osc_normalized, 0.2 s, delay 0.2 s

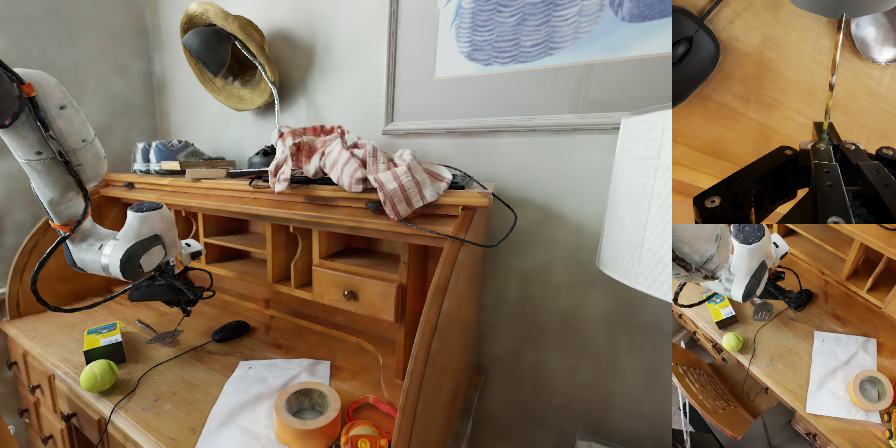R 655 186 57, 31 24 -92, -65 76 -2, 4. Camera 246 -671 478, 77 61 -20, 63 -78 0

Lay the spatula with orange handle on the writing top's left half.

[-0.143, 0.250, 0.093, -0.035, 0.140, -0.259, 0.99]
